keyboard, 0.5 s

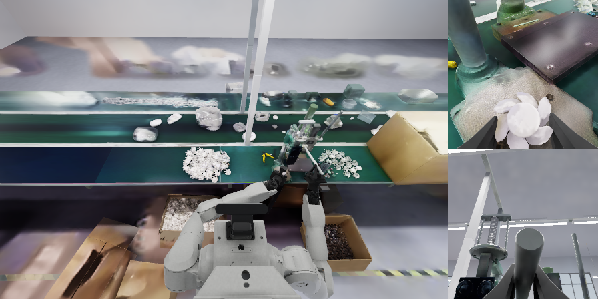R 526 807 561, -3 -88 47, 100 1 8, 16. L 423 1081 687, 56 40 73, 79 1 -61, 46. Camera 1126, 1 77 64, 100 -1 0

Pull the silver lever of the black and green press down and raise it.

R> a2 r51 w16 k19 l1 x7 L> a43 r4 s44 e1 x6
